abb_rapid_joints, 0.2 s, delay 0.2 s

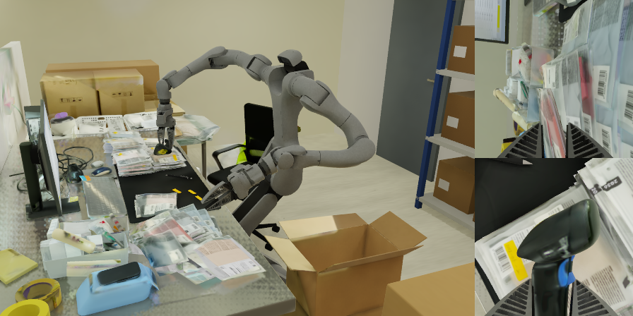R joints 43 -73 -150 -92 31 -33 60, 216 -482 102, 3 5 -100, 89 -45 0, 40. L joints 131 29 -16 -142 57 15 -31, 227 334 136, 90 -1 -44, -44 -6 -90, 24. Base. Camera 615 1715 841, -33 -88 -34, -94 35 0
T_ROB_R: MoveAbsJ [43.5,-72.9,-149.5,-91.8,30.9,-33.1,59.7], vmax, fine, tool0;
T_ROB_R: g_MoveTo 40.5;
T_ROB_L: MoveAbsJ [131.4,28.8,-16.3,-142.2,56.6,14.8,-30.8], vmax, fine, tool0;
T_ROB_L: g_MoveTo 24.4;
Set_base [0.0,0.0,0.0];

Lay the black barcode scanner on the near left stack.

T_ROB_R: MoveAbsJ [44.2,-70.6,-153.2,-90.7,34.6,-31.2,56.6], vmax, fine, tool0;
T_ROB_R: g_MoveTo 0.3;
T_ROB_L: g_MoveTo 25.6;
Set_base [-0.3,0.1,0.0];
